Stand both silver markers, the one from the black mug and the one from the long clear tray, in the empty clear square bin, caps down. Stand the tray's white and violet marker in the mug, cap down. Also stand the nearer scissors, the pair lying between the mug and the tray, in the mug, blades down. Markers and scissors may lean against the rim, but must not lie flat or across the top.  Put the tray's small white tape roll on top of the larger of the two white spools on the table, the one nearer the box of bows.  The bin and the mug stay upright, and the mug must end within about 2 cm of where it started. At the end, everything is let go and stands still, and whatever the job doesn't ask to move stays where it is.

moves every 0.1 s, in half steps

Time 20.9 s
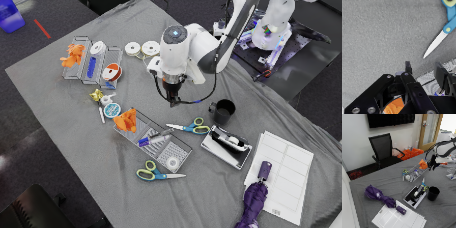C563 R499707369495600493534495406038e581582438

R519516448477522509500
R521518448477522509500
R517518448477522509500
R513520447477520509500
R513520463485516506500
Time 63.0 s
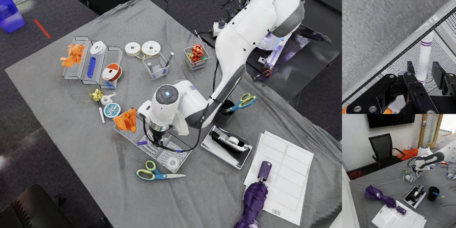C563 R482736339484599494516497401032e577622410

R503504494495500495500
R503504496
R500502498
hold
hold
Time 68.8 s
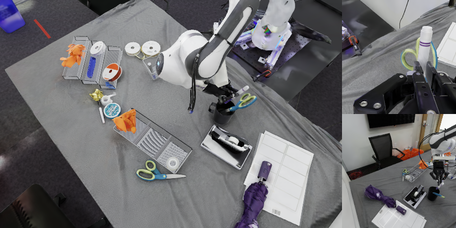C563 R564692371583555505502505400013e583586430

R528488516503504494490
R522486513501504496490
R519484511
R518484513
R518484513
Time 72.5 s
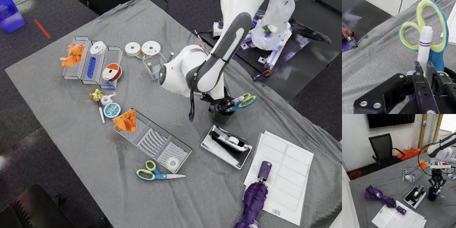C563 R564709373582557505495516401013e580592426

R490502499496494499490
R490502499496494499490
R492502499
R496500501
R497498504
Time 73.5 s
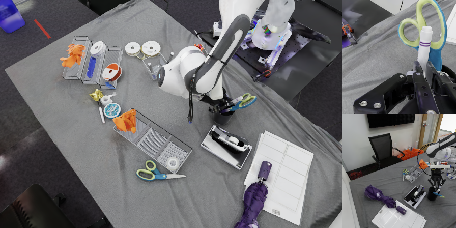C563 R563709372582557505497513401013e579594425

hold
hold
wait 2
R500498500500502502518
R500498500500502502518
R500498500500502502518
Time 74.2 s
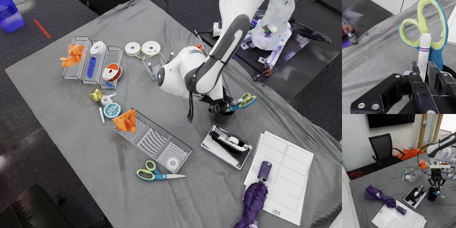C563 R563709372582557506497514401025e579593425

R500498500500502502509
hold
hold
hold
hold
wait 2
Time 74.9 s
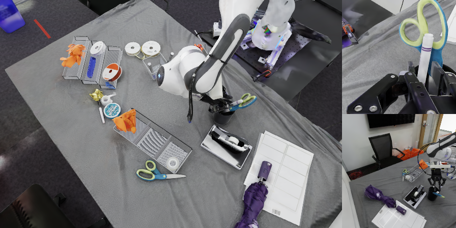C563 R562709372582558505497513401030e580593425

hold
R504502501
R504504501
R502504500
hold
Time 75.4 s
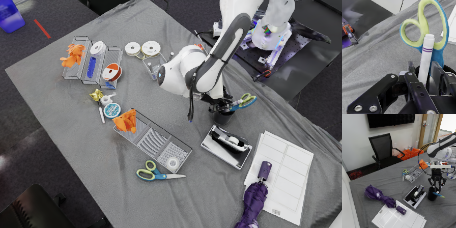C563 R563709373581558505497514401030e580593425

hold
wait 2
R480486497
R460472495
R435462485497496504500
R419456475495490505500
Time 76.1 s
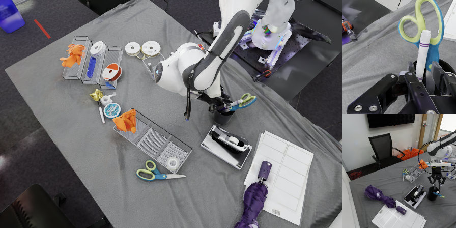C563 R558707371579561504496512401030e580593426

R409456472495486507500
R410480462492478515500
R414506452489470523500
R439522461492472517500
R440538453489468521500
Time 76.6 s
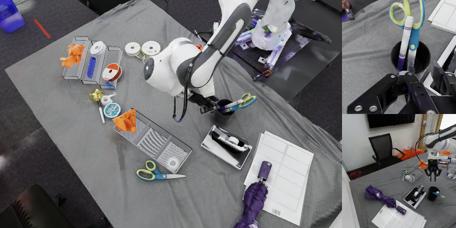C563 R545700364571570506503504400030e579594425

R435548445484464526500
R446544454487470520500
R442544448487468524500
R435544443484466528500
R445540456487470522500
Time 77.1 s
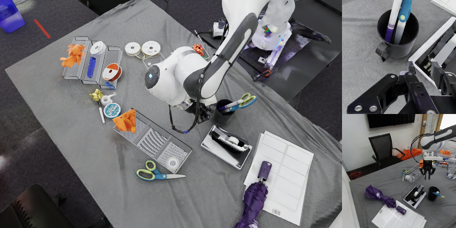C563 R536705354557582508518497402030e579598421

R442540450487468524500
R435544445484466528500
R445540456489472523500
R444542450487468524500
R437544443486466528500
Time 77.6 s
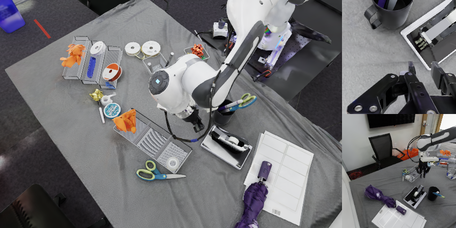C563 R528708345541591506533492406030e581601418

R445540456489470523500
R444542450489468525500
R437544443486466528500
R446540454489472523500
R444544450489470525500
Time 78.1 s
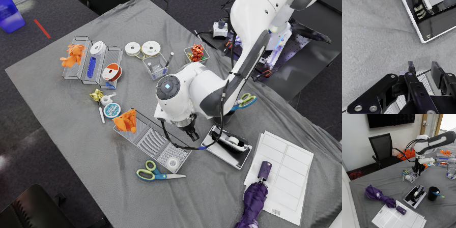C563 R519712336524597502548490413030e582604415

R437546443486466528500
R448542455489470523500
R446544450489468525500
R439546443488466529500
R448542453491472523500
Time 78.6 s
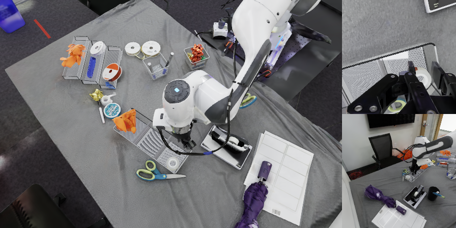C563 R510715327507600494562491422030e583607413

R450544451491470523500
R450544451491470523500
R450542451491472523500
R462538465494478515500
R466538469496480514500
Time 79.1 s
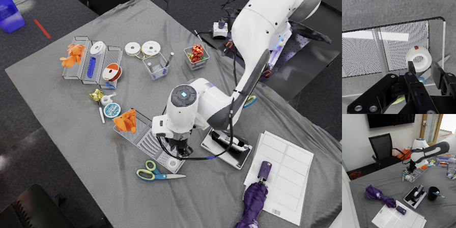C563 R504718320495599488571494429030e582611411

R468536471496480514500
R468534471496480514500
R473534474496482512500
R475534476497484510500
R477534477499484508500
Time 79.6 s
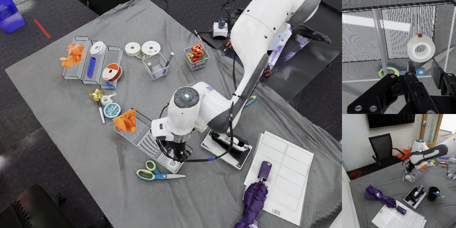C563 R500719316488598483575497434030e582613410

R477534479499484508500
R477534479499484508500
R480534483499486506500
R484532488499488504500
R487530492502490502500
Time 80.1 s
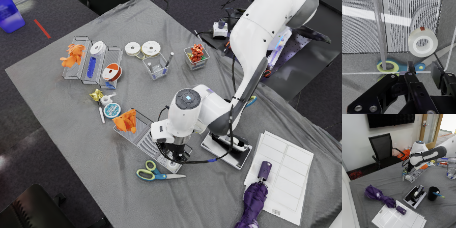C563 R498720314485597480578499437030e582615409

R489528492502490500500
R489528494502492500500
R489528494502492500500
R488526496502494500500
R489514494
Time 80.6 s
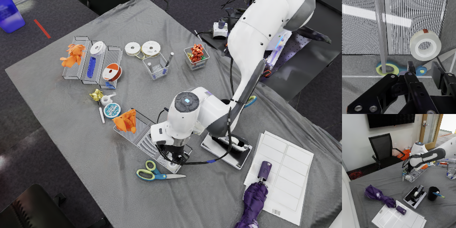C563 R497724314485597481580500439030e581618409

R493502493
R497494494
R503490496
R506494501
R507498505
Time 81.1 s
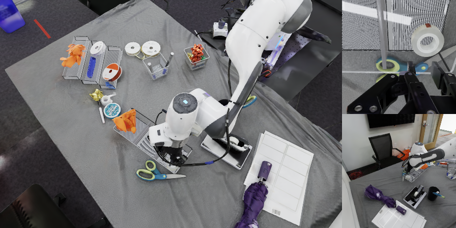C563 R496724312485597480580500440030e579620409

R507500507
R505500507
R503498505
R503498505
R503498505
R501496504
R501496504
R501498504
R501498504
R501498504
R501498504
R501498504
R504516513
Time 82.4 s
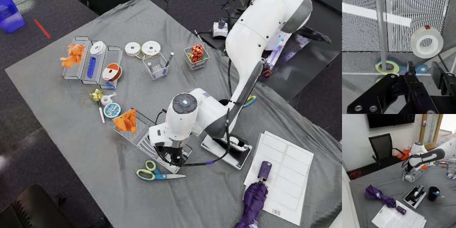C563 R496724313486597481580500440030e580620409

R506532519
R506540519
R504540515
R501536506
R502532500495498503500
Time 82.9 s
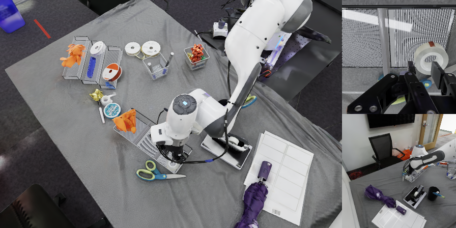C563 R498730317487598484580500439030e580620409

R503528496494498503500
R501526494494498503500
R499524492493498505500
R496524487493498505500
R494526485493498505500
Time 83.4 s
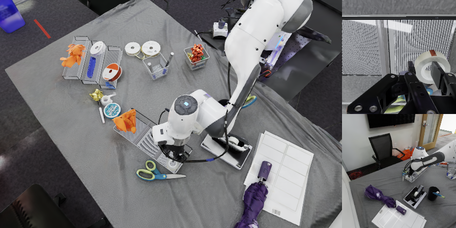C563 R499733319487598484580500439030e580620409

R492524483494498503500
R492522483493498505500
R490518483493498505500
R491516481493498505500
R491516481493498505500
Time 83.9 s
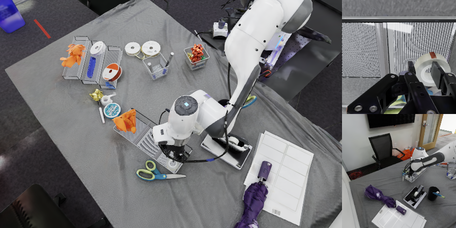C563 R499734319487598484580500440030e580620409

R491516481493498505500
R492516485494498503500
R494516487
R495516491
R497516494
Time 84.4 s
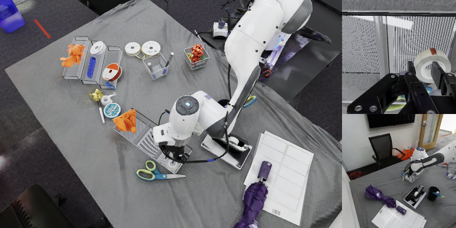C563 R498734317485597482580501440030e580621409

R497516494
R497516494
R497516494
R497516495
R499516496
R500516498
R500516498
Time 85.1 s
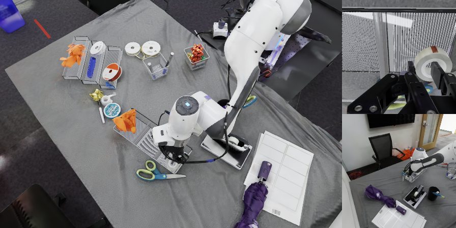C563 R498734316485597481580501440030e579621409

R502514500
R504510501
R497492495
R495478491
R497480495
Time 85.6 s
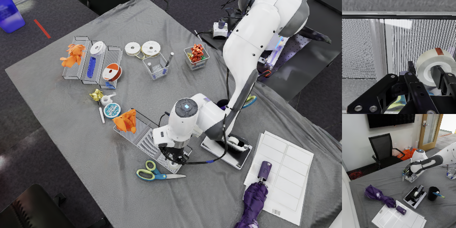C563 R498737316485597481580500440030e579624408

R498486498
R502490502
R503494505
R505496505
R505496505
R505496505
R505496505
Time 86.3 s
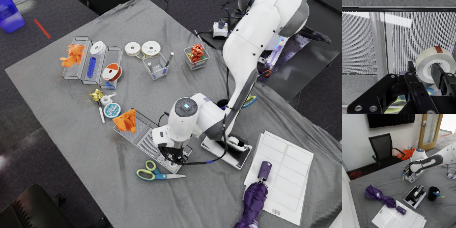C563 R498736316485597480580500440030e579624408

R505496505502500498470
R503496505502500498470
R503498505502500500472
R501498504500500500481
R501500504500500500482
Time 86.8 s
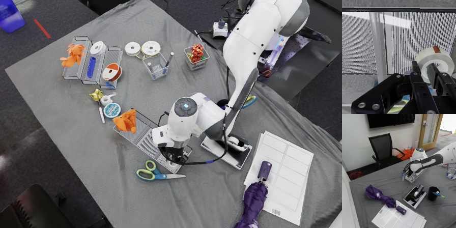C563 R498736316486597481580500440019e579622409

R501502504500500500482
R505474509
R508446513
R514408534
R519380553
R522380590
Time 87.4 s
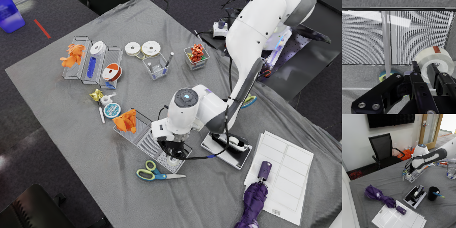C563 R498724319486597479580499440018e580613412

R524390620
R520414632
R515434627
R508448616
R505466581
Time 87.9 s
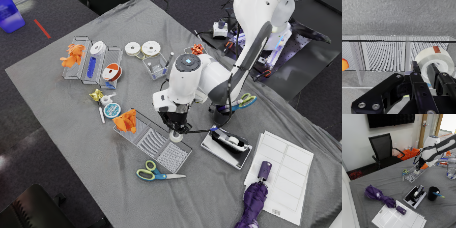C563 R501710337488598482581498441018e585593422

R498468574497502506490
R490466575497502508490
R483462582497502508490
R481466566497502508490
R478464570497502506490
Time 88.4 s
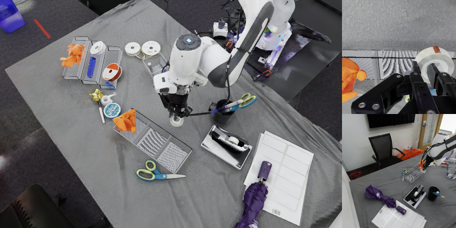C563 R501705353489598482581499441018e587583430

R474464571495502505490
R471462581495502507490
R473468563495502507490
R471468567495502507490
R469466568495502507490
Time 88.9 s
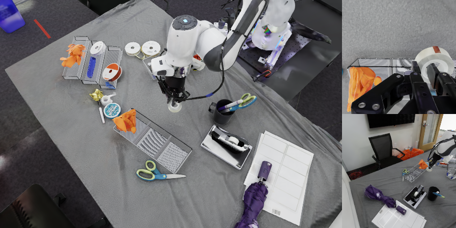C563 R499700367489598482581498441018e588577438

R465464578497502508490
R467470562497502508490
R465468566497502508490
R465468568497502508490
R461466579497502506490
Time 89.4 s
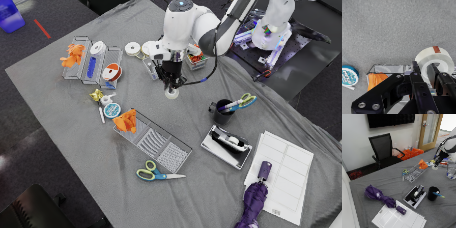C563 R496697380488598482581499441018e590573445

R465470562495502505490
R463470566495502505490
R464468570497502506490
R461466579
R465470562
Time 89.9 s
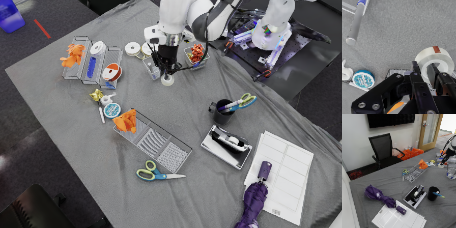C563 R491693394487597481581500441018e591570451

R465470566
R464470570
R461470581
R465472566
R464474570
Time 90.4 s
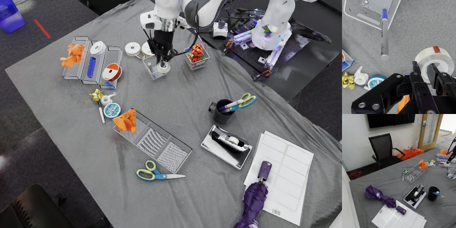C563 R488690406487597482581500441018e591568456

R464474572
R461474581
R463478564
R462480570
R460482573
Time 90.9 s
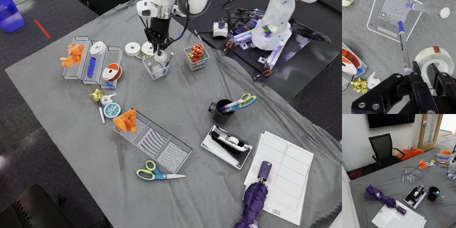C563 R484688421487597481581500441018e591567460

R458484583
R463486568
R460490571
R460494573
R456498583
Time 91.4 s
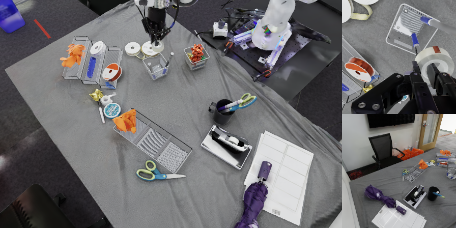C563 R480688434487597481581499441018e590567463

R458498569
R456510571
R454522572
R451532582
R452530568
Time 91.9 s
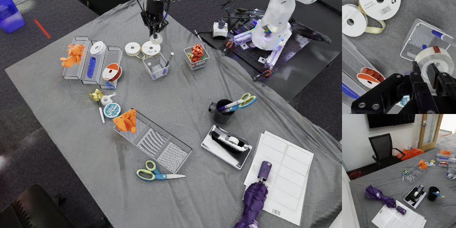C563 R478691448487597479581498441018e588568465

R451540566
R447548563
R442558569
R440548556503504505490
R438554558505504507490
